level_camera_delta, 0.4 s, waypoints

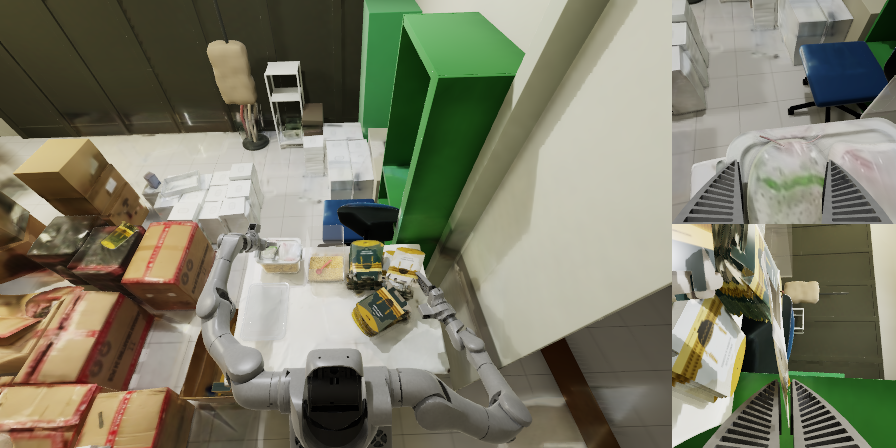R 369 1208 644, -33 14 93, -5 -99 13, 11. L -395 1224 852, 14 82 55, 99 -6 -15, 85. Camera 1388, -2 78 63, 100 2 0

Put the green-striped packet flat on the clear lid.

R407498447505508503499 L503513499500500500502
